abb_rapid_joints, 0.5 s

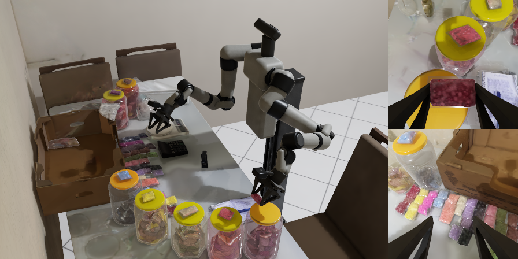R joints 5 3 -14 -135 -4 76 -15, 521 -48 261, 71 37 -60, 39 -91 -11, 54. L joints 47 49 82 -130 45 69 -42, 270 536 269, 66 7 -75, 10 -100 0, 56. Camera 858 1512 1342, -27 -78 -56, -95 33 0
T_ROB_R: MoveAbsJ [5.5,2.6,-14.0,-135.1,-4.5,76.4,-14.9], vmax, fine, tool0;
T_ROB_R: g_MoveTo 53.9;
T_ROB_L: MoveAbsJ [46.7,49.5,82.5,-129.6,44.5,69.2,-41.9], vmax, fine, tool0;
T_ROB_L: g_MoveTo 56.0;

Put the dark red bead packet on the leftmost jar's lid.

T_ROB_R: g_MoveTo 54.3;
T_ROB_L: MoveAbsJ [50.7,52.4,80.6,-121.6,35.8,61.9,-51.5], vmax, fine, tool0;
T_ROB_L: g_MoveTo 51.7;
